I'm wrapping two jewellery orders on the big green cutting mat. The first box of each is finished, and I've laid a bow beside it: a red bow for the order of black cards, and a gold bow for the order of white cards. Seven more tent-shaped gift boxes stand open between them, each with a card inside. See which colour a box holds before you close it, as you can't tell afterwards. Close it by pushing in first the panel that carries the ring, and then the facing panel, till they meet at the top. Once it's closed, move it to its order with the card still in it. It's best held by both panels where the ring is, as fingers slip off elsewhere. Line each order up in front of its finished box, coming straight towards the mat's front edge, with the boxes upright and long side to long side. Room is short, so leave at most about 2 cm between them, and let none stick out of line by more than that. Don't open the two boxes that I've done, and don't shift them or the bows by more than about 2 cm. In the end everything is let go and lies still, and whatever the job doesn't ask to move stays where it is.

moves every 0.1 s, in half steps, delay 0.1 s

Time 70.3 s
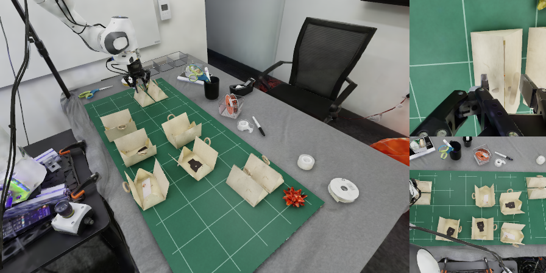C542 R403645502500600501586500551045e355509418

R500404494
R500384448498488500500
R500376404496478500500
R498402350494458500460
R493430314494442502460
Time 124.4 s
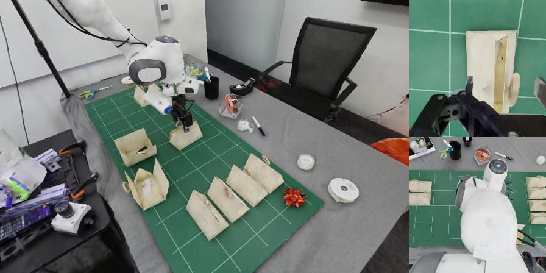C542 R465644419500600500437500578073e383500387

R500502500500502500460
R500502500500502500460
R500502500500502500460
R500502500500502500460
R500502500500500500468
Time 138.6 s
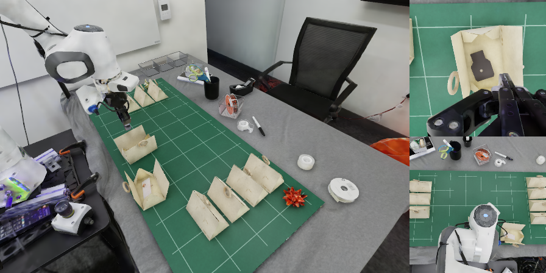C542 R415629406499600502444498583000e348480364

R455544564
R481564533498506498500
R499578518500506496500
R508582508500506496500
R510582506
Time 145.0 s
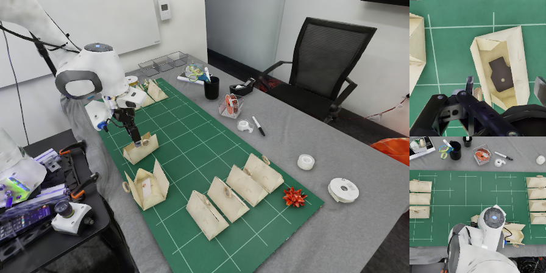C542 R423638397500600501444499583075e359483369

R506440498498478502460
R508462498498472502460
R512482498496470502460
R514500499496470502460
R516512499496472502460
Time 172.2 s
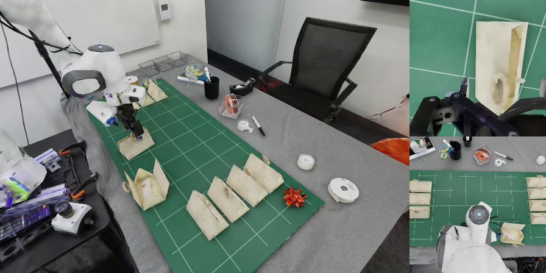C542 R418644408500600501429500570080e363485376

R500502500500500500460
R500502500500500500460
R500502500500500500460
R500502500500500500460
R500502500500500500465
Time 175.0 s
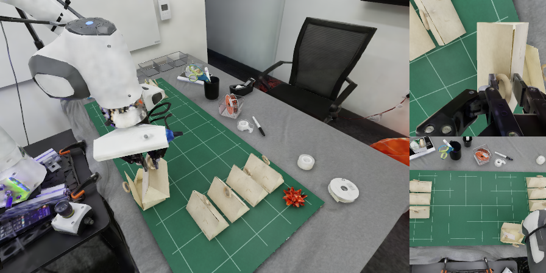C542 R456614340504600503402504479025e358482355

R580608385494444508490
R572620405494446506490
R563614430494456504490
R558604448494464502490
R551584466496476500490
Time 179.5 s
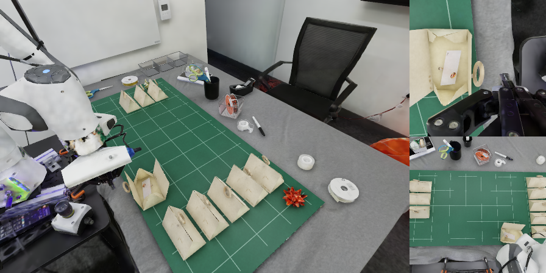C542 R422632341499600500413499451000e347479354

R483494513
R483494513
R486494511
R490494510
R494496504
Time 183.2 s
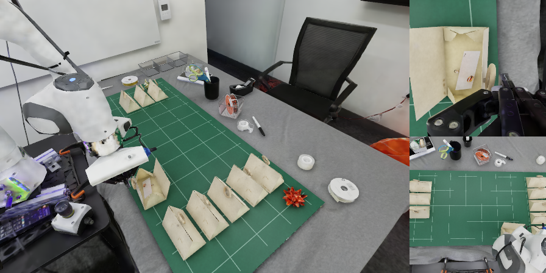C542 R430639347501600499414501449000e362483356

R541510536502506502500
R539510536502506504500
R527506529502506504500
R515500523504506504500
R503478518504506504500
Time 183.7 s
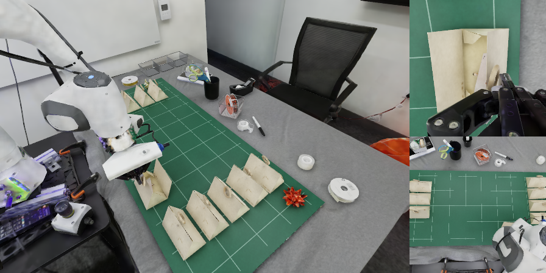C542 R438641351502600498414501448000e366485358

R497456516504506504500
R501438518504506504500
R503422520504506504500
R541430540
R576444559
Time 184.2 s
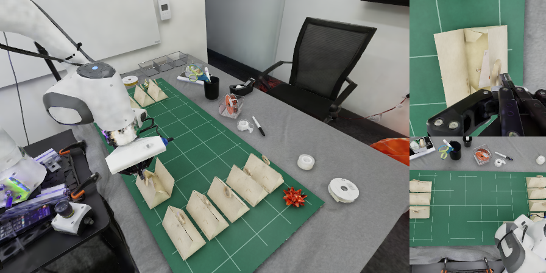C542 R441635352501600499414501450000e365484358

R605470576
R623494587
R599530572502502506500
R574556553502504508500
R539574532502506508500
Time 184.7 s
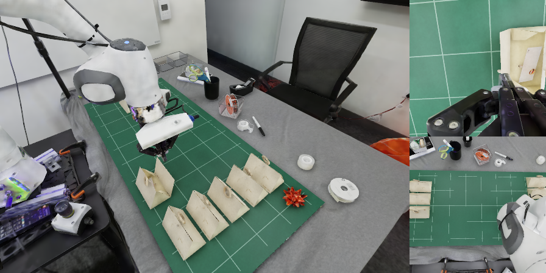C542 R459629364503600499414502449000e369486361

R517578521504506506500
R505572514504506504500
R501562514504506500500
R488542506504504500500
R476526499506504498500
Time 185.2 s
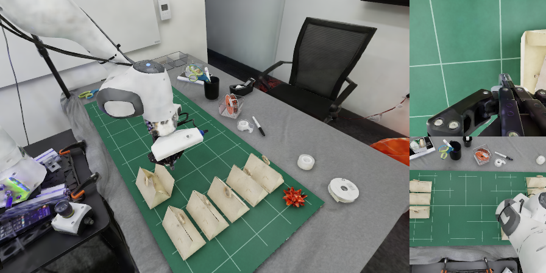C542 R462643364500600498414498449000e381493364

R458508490506504498500
R443496482506504498500
R431490475506502498500
R423484471506502498500
R421480471506502498500
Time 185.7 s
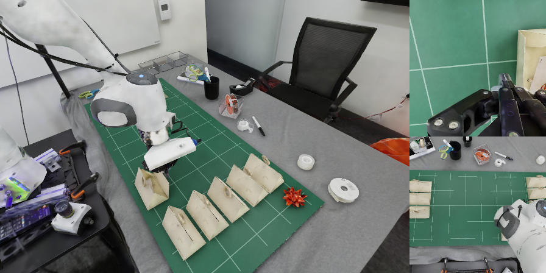C542 R455647361499600497413498450000e382493363

R419478469506500498500
R441460482506500496500
R462444493506500496500
R478420501506500496500
R482406505
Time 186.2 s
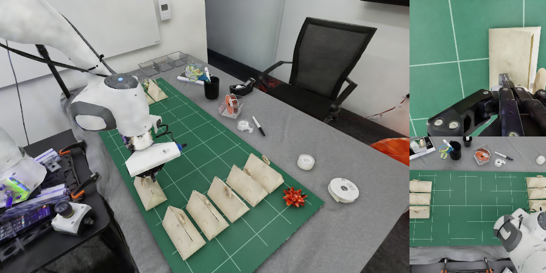C542 R447644356500600498413499451000e375489361

R474410499504500500540
R464420493504500502540
R454446486502500502540
R449466482502500504540
R451492482502500504540
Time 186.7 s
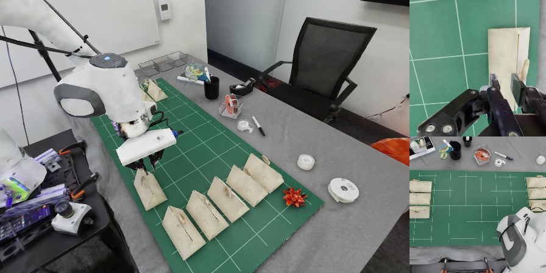C542 R447632355502600499413501451027e365484359

R455508484502500504540
R464526489502498502534
R476540493502498502525
R486550495502498500516
R490556498502498500506
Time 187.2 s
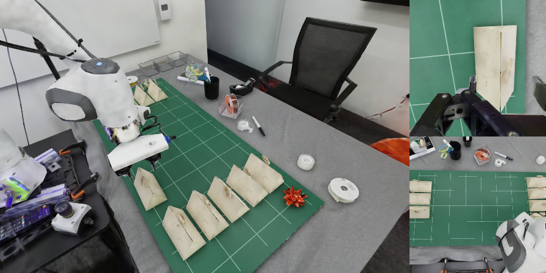C542 R442635353500600499413499451072e365484358

R494550500
R496542502
R498528504
R502518506
R504508506
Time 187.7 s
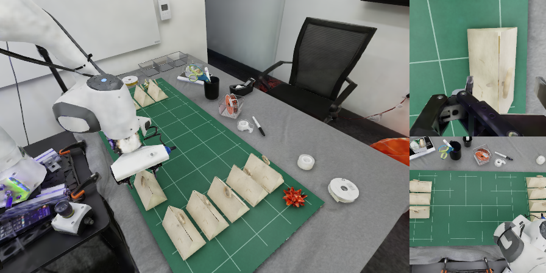C542 R440644352499600498413498450075e371487359

R504502506
R504500506
R502500506
R502500504
hold
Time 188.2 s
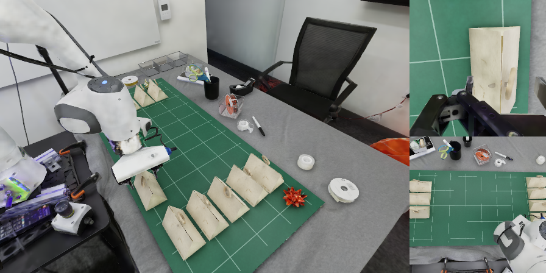C542 R441644352500600499413499450075e372487359

hold
hold
hold
hold
R498500500500500500460
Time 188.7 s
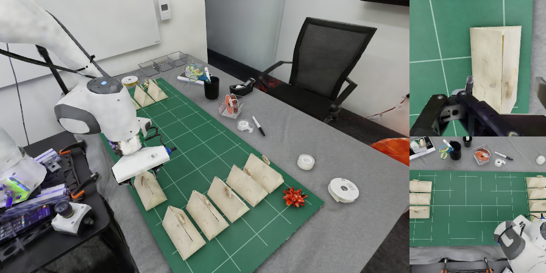C542 R441644352500600500413500450075e373487359

R498500500500500500460
R498500500500500500460
R498502500500500500460
R498502500500500500460
R498502500500500500460
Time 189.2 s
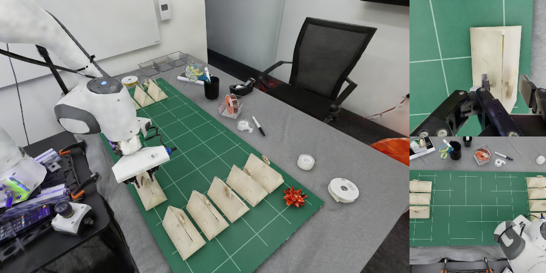C542 R441644352500600500413500450037e372487359

R498500500500500500468
R498500500500500500475
R498500500500500500475
R498492502500500500475
R496482504
R483476525
R472468545
R449464580
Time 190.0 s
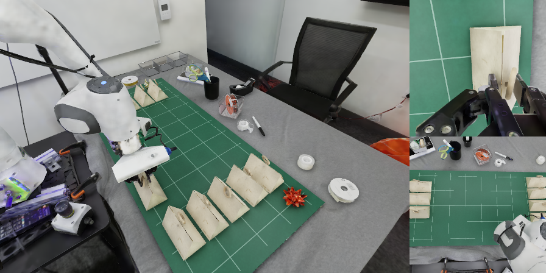C542 R440644353500600500413500450025e372487359

R432464607
R413462631
R404462642498500500490
R398462644
R398464644
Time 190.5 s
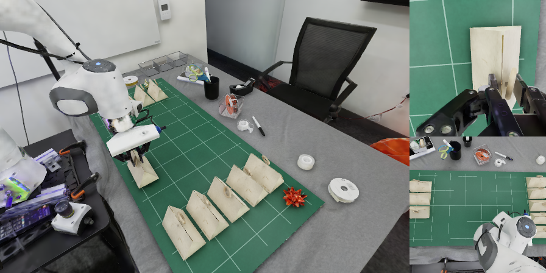C542 R429641375499600501414500449025e363484363

R401468640498502496490
R401472638
R403476638498502496490
R405480638
R409482639498502496490
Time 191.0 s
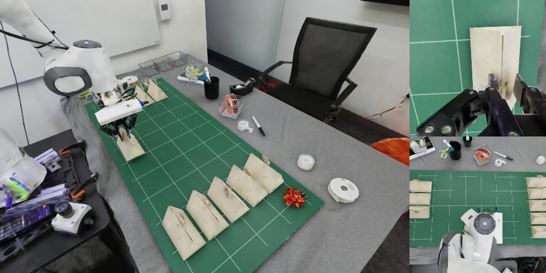C542 R411638403499600501415500447025e353481368

R409484639
R411484641498502498490
R414486645
R416492647
R416500647496502500490
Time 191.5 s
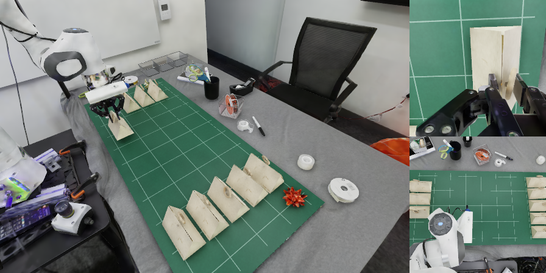C542 R393636430501600502416502446025e348481374

R414508645494502502490
R414514647494502504490
R423518637492504504490
R431518627492504502490
R446518608492504502490
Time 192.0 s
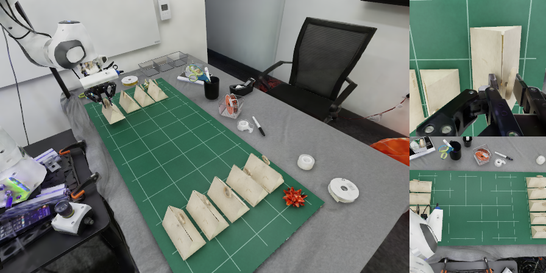C542 R376636457500600504417502444025e351484383

R456518592492504500490
R477526565492504498490
R494534546492504498490
R509536526490504496490
R520534513490506496490
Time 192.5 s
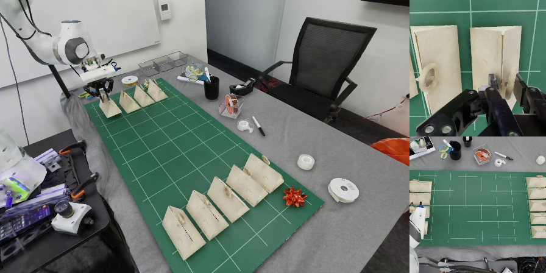C542 R367640472498600504417501444025e356489393

R520526507492504496490
R518518505492504494490
R516510503494504494490
R514504503494504494490
R512502500494502494490
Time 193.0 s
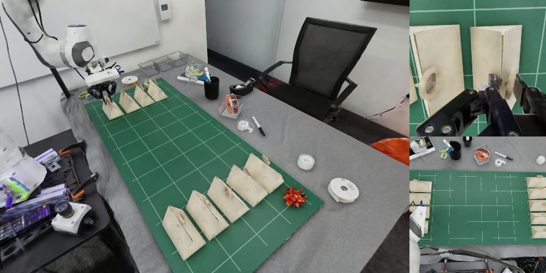C542 R368644474497600502417499445025e359492397

R512502498494502494490
R512502498494502494490
R512502498494502494490
R508502498494504494490
R504500498496502496490
hold
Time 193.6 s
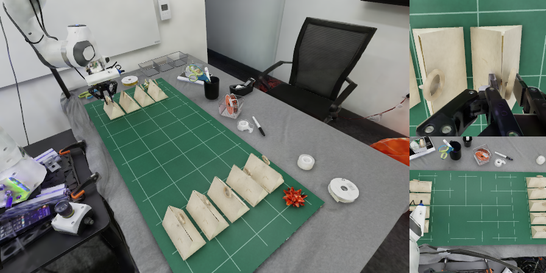C542 R370644474500600501416500445025e359492397

hold
R502502496
R502502496
hold
hold
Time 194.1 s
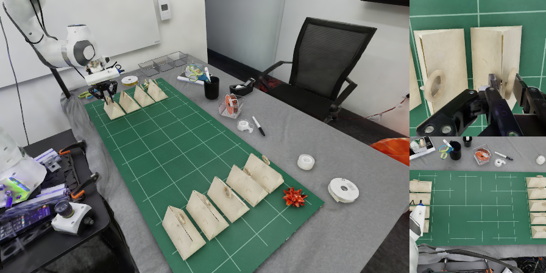C542 R370644474501600500416501446025e358492398

hold
R498500498500500500521
R498500498500500500521
R498488498500500500521
R500476500500500500513
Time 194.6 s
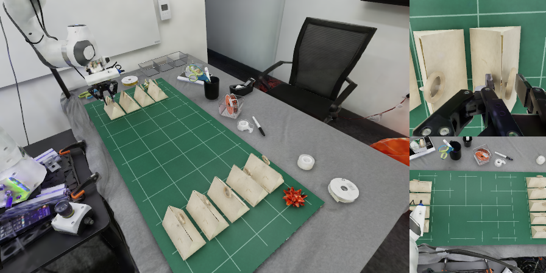C542 R370644474500600500416500446037e358492397

R500450500
R500422502
R496386502
R496360500
R496360496502498502540
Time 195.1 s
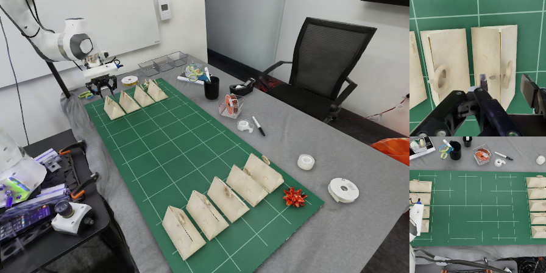C542 R370636475501600499415500447046e355489393

R496370492502496500540
R496398490502496502539
R494422490502496502529
R494448490502496504520
R494464494502496504511
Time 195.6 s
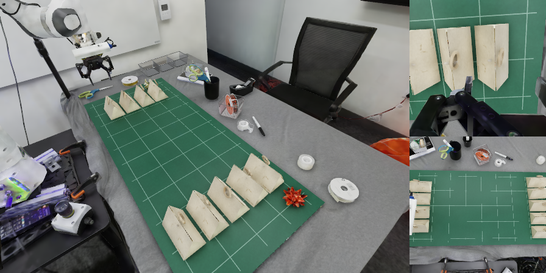C542 R370617475502600499415501448082e346483382

R494478494504494504500
R494484496504494504500
R492488496504496504500
R492488496502496504500
R492488496502496504500
